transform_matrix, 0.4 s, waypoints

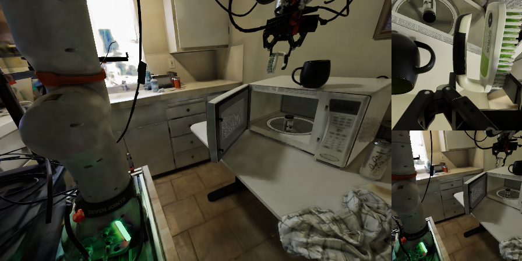R 701 102 456, 43 44 -79, -64 76 7, 62. Camera 94 -385 468, 35 84 -41, 90 -43 -9
matrix: -0.630 -0.644 0.433 0.701 -0.475 0.761 0.442 0.102 -0.615 0.073 -0.785 0.456; gripper: 0.062

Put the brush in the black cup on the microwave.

matrix: -0.527 -0.664 0.530 0.734 -0.465 0.748 0.474 0.076 -0.711 0.003 -0.703 0.520; gripper: 0.021
